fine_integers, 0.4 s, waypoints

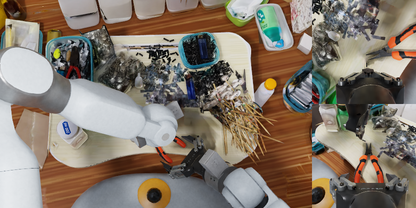R 316 -55 25, 45 55 -71, 77 -64 -1, 93. L 391 67 29, 24 26 -94, -84 -43 -33, 1. Camera 89 -6 1246, 29 0 -96, -1 -100 0
31600,-5516,2459,-23881,-11106,-9765,9262,39114,6710,2902,-23949,14362,-1021,103

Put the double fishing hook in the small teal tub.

31802,-6006,1393,-23855,-11244,-9824,9363,40134,7211,3586,-22288,18055,-170,0
